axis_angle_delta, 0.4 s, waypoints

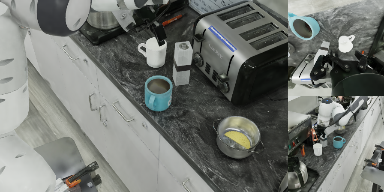R 534 365 132, 27 0 -96, 4 100 1, 88. Camera 79 -459 888, 30 60 -74, 89 -45 0

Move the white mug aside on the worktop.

position: -0.1 2.1 -0.3; rotation: -0.36 0.82 -0.44 1.9
